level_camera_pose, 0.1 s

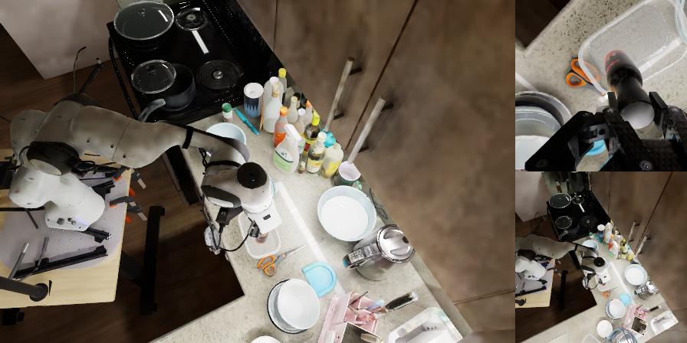R 29 1030 345, 8 100 -3, 27 0 96, 38. Camera 1185, 1 88 47, 100 -2 0
R507758336508600497527500596038

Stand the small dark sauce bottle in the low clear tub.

R509765335510600497526500596000
